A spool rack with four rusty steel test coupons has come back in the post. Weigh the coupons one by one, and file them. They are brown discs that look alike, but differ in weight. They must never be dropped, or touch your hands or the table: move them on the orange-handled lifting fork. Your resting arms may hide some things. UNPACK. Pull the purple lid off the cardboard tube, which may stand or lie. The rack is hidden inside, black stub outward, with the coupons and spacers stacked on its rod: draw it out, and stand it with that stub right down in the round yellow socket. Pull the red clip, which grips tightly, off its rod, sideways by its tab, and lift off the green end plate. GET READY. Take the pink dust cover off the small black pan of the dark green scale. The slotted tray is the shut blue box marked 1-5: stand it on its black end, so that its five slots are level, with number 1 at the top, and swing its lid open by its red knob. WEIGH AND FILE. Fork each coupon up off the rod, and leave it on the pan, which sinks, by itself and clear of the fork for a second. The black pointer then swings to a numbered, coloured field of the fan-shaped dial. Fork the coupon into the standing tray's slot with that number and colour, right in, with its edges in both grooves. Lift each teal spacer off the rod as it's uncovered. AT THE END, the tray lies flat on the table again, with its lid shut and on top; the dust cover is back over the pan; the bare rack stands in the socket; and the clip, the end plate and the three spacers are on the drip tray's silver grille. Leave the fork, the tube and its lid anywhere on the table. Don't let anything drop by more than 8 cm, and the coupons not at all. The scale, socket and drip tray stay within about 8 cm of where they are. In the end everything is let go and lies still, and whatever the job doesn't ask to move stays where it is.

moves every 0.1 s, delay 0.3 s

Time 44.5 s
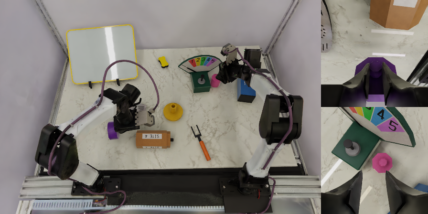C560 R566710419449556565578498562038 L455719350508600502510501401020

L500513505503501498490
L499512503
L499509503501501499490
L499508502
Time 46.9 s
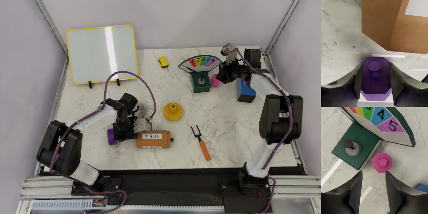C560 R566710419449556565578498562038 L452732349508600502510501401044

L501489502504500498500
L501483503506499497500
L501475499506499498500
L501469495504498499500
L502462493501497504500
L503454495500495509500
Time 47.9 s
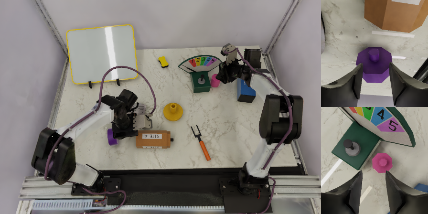C560 R566710419449556565578498562038 L454721349508599506511505401045

L528487491499500515517
L529488492499501515512
L533491492499502515513
L533493492500501515512
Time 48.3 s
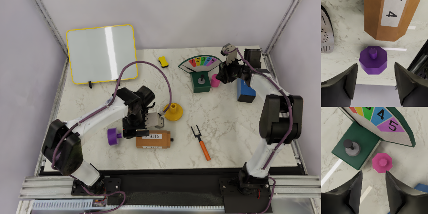C560 R566710419449556565578498562038 L466714347497600503507503400074

L526493493501501513509
L525497495502501511500
L520498497502501509500
L520498501503501507500
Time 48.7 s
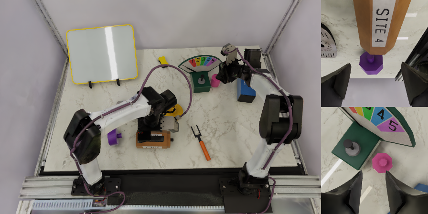C560 R566710419449556565578498562038 L479714345486599499501500400086

L519499501503501506500
L515497500504501505500
L511496500504501504500
L507497499503501504500
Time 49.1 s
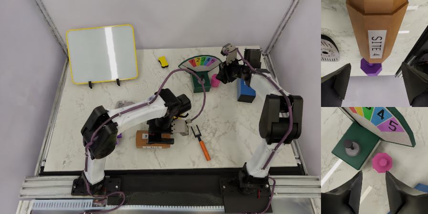C560 R566710419449556565578498562038 L486716344481598498500498400086

L504499499503501504500
L503501500503501504500
L504502499503502504500
L505502500503502504500
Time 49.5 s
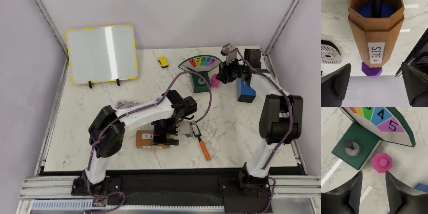C560 R566710419449556565578498562038 L489717344479598499499498400086

L505501500503502504500
L504499501504501503500
L503496502504501502500
L503494502504501501500
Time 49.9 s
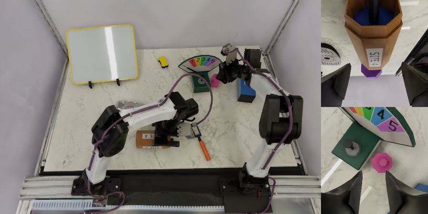C560 R566710419449556565578498562038 L489719343477597497498497400086

L503494502504501501500
L503494502504501501500
L502494502504501501500
L500496501
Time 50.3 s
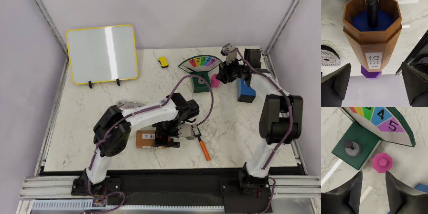C560 R566710419449556565578498562038 L490720343476597497498497400086

L498497501
L498498500
hold
hold
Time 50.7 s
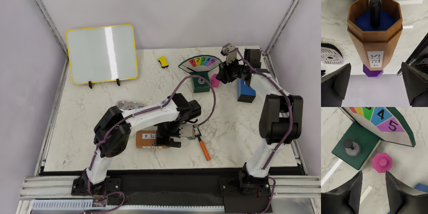C560 R566710419449556565578498562038 L491719344475597501497500400086

hold
hold
hold
L504507502501500498500
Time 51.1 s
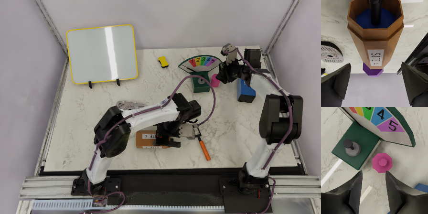C560 R566710419449556565578498562038 L490719344474597501497501400086

L507514504502500496500
L507521503501500496500
L505528502501500497500
L503532500
L502534500
L503533500
L503531500
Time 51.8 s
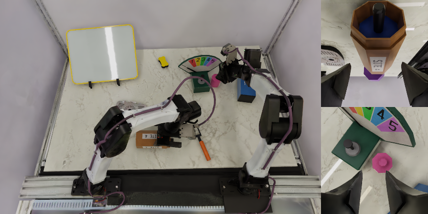C560 R566710419449556565578498562038 L492722345477597503497502400086

L503526500
L500523499499501499500
L498520497
L496518496498501501500
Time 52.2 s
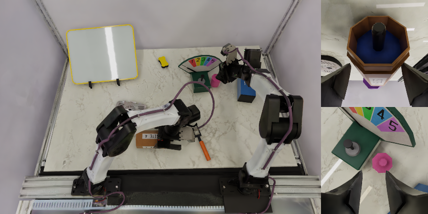C560 R566710419449556565578498562038 L492730345477597503497502400086

L496517496
L497512497
L497507497498501502500
L498505497
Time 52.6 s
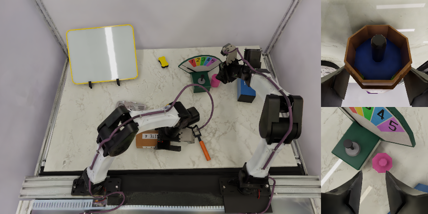C560 R566710419449556565578498562038 L492733345477597503497502400086

L498505497
L498505497
L499504498
L499504498
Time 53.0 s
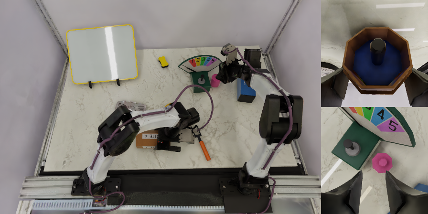C560 R566710419449556565578498562038 L491734344476597502497502400086

L499503498
L499502498
L499501499
hold
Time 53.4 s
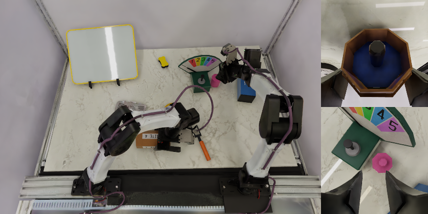C560 R566710419449556565578498562038 L491734344475597502497501400086

hold
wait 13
L500500500500499500460
L500500500500499500460
L500500500500499500460
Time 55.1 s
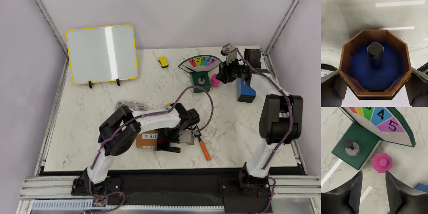C560 R566710419449556565578498562038 L491734344475597502496501400086

L500500500500499499460
L500500500500500499460
L500500500500500500460
L500499499500498498490
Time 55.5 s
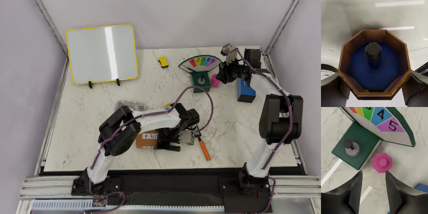C560 R566710419449556565578498562038 L491734344475597501496500400074

L500497497500496496490
L501491497500493492490
L502485497500489487490
L504476498501485482490
L506467499501482477490
L510459502503482474490
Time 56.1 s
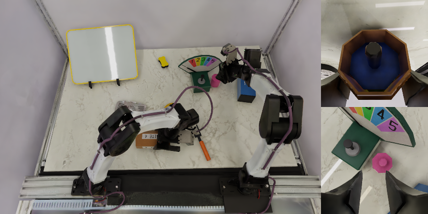C560 R566710419449556565578498562038 L490734343476597501497501400074

L512455504505483473490
L515455505506486472490
L516458506506488471490
L518461506507492470490
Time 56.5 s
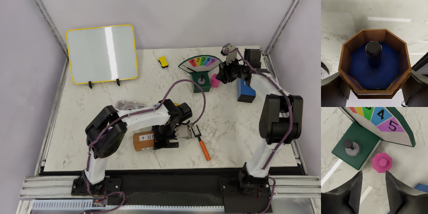C560 R566710419449556565578498562038 L490729342491600498511499401074

L520463507508495468490
L522464507509498467490
L524463508509499466490
L525462509510500465490
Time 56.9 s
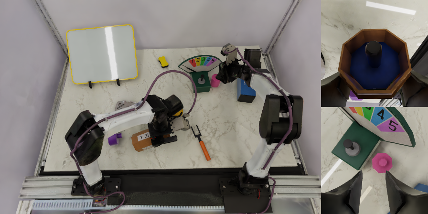C560 R566710419449556565578498562038 L490720342514599503522500402074

L527460510511500465490
L528459510511501464490
L529456510512501463490
L530454511512502462490
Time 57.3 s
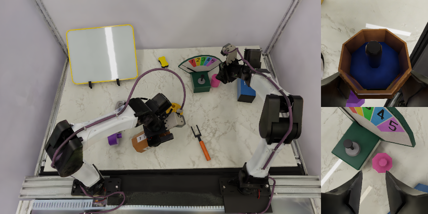C560 R566710419449556565578498562038 L491715341536593507524499403074

L530452511513502461490
L533448512514501460490
L534445512515501459490
L537444512517502458490
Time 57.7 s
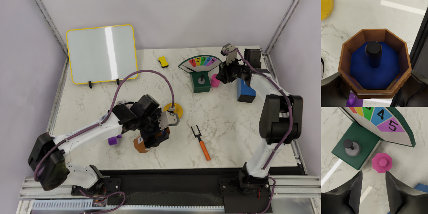C560 R566710419449556565578498562038 L492711340553584512524498403074

L539444512518503457490
L535450512518503458490
L531454512518503459490
L526457513519503461490
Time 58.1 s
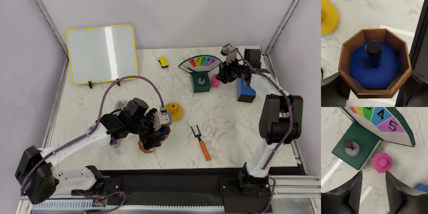C560 R566710419449556565578498562038 L495708339571568517525498403074

L524456513520503462490
L522458514519503465490
L520460514519503467490
L518465514517503473490
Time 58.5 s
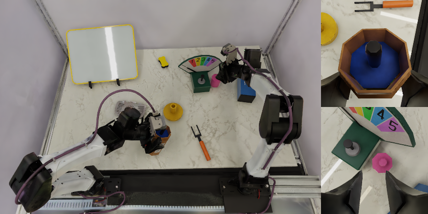C560 R566710419449556565578498562038 L497713338583552520526496404074

L517470513515503478490
L516469512514503481490
L514474511512502484490
L512479510511502486490
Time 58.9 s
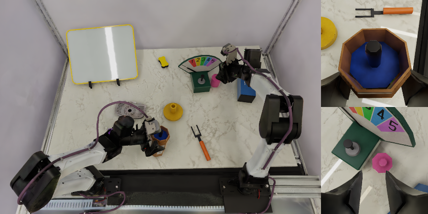C560 R566710419449556565578498562038 L498717339589539523526497404074

L511479509510502488490
L508482507508501490490
L506485505506501492490
L505488505505501494490
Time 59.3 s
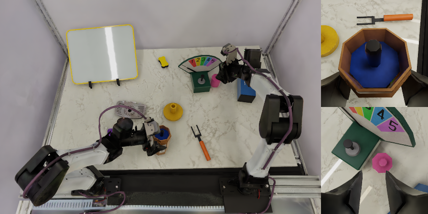C560 R566710419449556565578498562038 L500717340592531523525499403074

L505490505504501495490
L504493504503500496490
L503496503502500496490
L502496503502500496490
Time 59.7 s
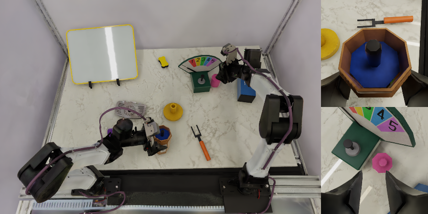C560 R566710419449556565578498562038 L500717340593529524524501403074

L502496503502500497490
L502496503
L501496502
L501496502
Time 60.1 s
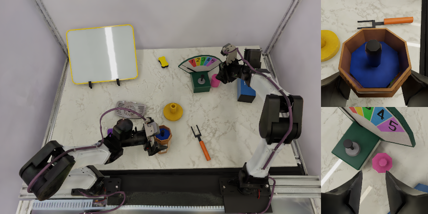C560 R566710419449556565578498562038 L501717340593527523524501403074

L501496502
L501496502
L501496502
L501496502
L501496502
